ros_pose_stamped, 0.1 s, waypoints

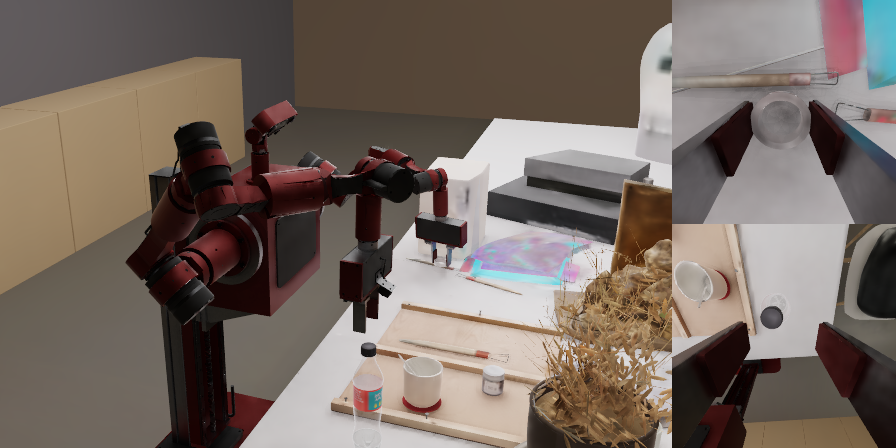R 407 -319 307, -1 -1 -100, -5 -100 1, 55. L 339 643 40, 3 14 -99, 97 -23 0, 43. Base. Head 1 47. Camera 808 -1526 962, -34 88 -34, 93 36 0
right_pose: {position: {x: 0.4072, y: -0.3193, z: 0.3067}, orientation: {x: 1.000, y: -0.027, z: -0.002, w: 0.006}}
right_gripper: {position: 0.0546}
left_pose: {position: {x: 0.3390, y: 0.6429, z: 0.0405}, orientation: {x: -0.782, y: -0.619, z: -0.056, w: 0.045}}
left_gripper: {position: 0.0431}
base: {forward: 0.0000, left: 0.0000, turn_left: 0.000}
head: {pan: 0.015, tilt: 0.819}

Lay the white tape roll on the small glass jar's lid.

right_pose: {position: {x: 0.4072, y: -0.3190, z: 0.3066}, orientation: {x: 1.000, y: -0.021, z: -0.002, w: 0.005}}
right_gripper: {position: 0.0543}
left_pose: {position: {x: 0.3486, y: 0.6201, z: 0.1280}, orientation: {x: -0.783, y: -0.618, z: -0.060, w: 0.044}}
left_gripper: {position: 0.0000}
head: {pan: 0.015, tilt: 0.814}
